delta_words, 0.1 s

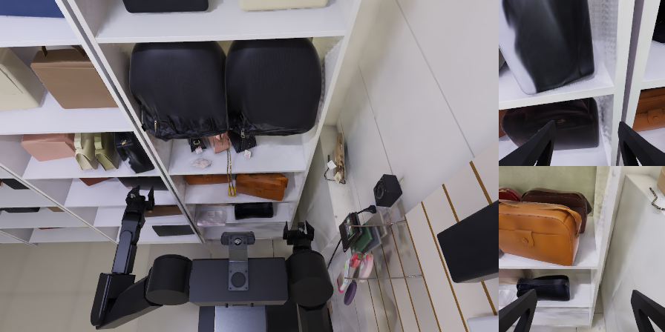R 183 1232 434, -2 34 94, 100 0 2, 84. L -471 1099 551, 6 19 98, 99 11 -8, 55. Camera 1446, -2 86 51, 100 2 0

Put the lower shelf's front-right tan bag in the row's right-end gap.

R right 0 tipaway 0 open 1 L right 35 down 15 away 1 tipaway 1 cw 2 tipleft 1 close 7
